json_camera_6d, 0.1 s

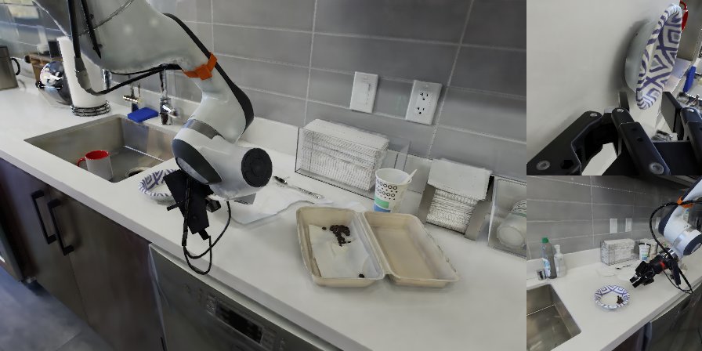R -184 34 879, -51 14 85, -43 -90 -10, 37. Camera 509, 3 -88 -47
{"arm": {"position": [-0.184, 0.034, 0.879], "rotation": [-0.749, 0.414, -0.517, -0.425, -0.899, -0.105], "gripper": 0.037}}

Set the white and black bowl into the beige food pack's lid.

{"arm": {"position": [-0.196, 0.037, 0.901], "rotation": [-0.747, 0.414, -0.521, -0.428, -0.898, -0.100], "gripper": 0.037}}
